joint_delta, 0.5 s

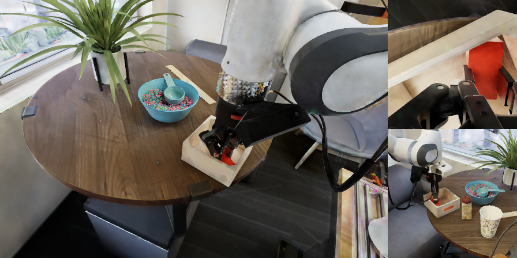R joints 12 2 9 -125 -1 127 51, 500 194 38, -1 0 -100, 50 87 0, 27. Camera 423 523 399, 33 -67 -66, -85 -51 10

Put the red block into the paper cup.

R499465498556508409491473
